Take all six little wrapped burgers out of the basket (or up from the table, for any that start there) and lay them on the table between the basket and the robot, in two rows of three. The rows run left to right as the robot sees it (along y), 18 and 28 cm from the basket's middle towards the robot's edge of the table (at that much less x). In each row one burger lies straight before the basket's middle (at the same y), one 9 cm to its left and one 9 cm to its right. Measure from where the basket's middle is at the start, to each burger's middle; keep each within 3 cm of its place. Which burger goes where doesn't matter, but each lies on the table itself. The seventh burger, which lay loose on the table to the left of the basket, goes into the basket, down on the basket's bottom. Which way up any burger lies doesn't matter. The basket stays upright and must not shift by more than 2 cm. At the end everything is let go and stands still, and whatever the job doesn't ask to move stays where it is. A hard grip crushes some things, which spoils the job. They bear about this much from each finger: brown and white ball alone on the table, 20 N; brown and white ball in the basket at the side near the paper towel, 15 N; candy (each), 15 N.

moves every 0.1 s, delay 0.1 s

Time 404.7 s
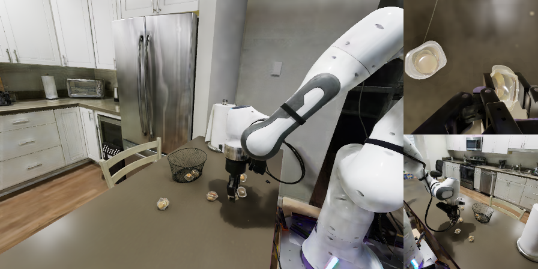C521 R538617381505600497461499408027e618478340

R510512491
R509511491
R508512491
R508512492
R507512492
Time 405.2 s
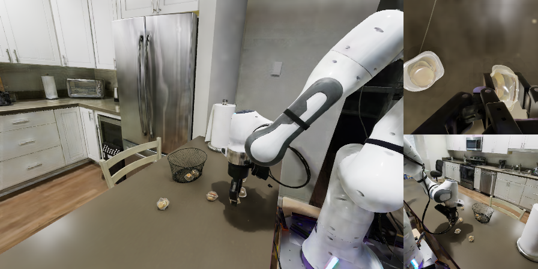C521 R540620380504600497460499408027e618478339

R506510493
R505507493
R504505494
R504504494
R504504494
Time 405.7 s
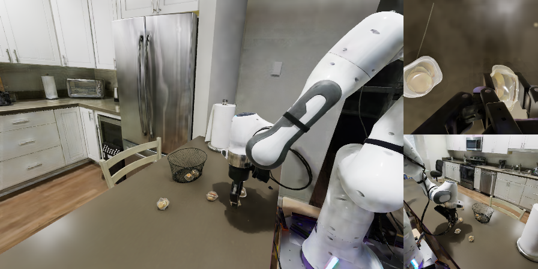C521 R541622379504600497460499408027e617478340

R504504494
R504504495
R503503497
R502501499
hold
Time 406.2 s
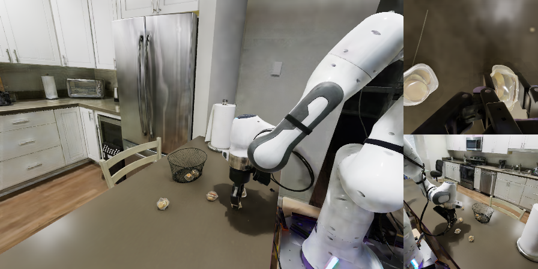C521 R542623378505600498458500409027e617478340

hold
hold
R500499501500499500514
R500499501500499500514
R500499501500499500511
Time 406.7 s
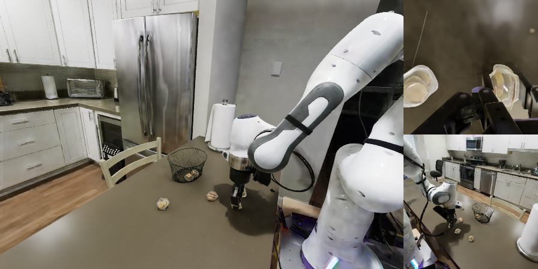C521 R542623378505600498458500409034e617478340

hold
R498483503
R495468505
R486456517499501498500
R478449527499503497500
